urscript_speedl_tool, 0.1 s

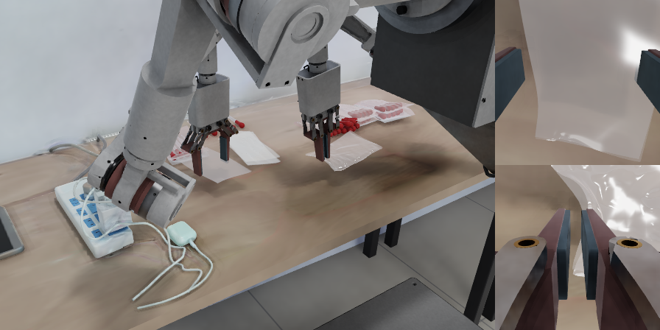R 157 500 908, 13 99 7, 82 -14 56, 7. L -79 524 896, 0 100 0, 71 0 70, 66. Camera 569, 0 50 86, 100 1 0

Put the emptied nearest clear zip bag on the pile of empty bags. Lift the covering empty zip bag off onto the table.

speedl(in_tool([0.064, -0.027, -0.005, -0.01, 0.06, -0.72]), a=5) # right
rq_move(255) # right
speedl(in_tool([0.000, 0.000, 0.000, 0.00, 0.00, 0.00]), a=5) # left
rq_move(60) # left
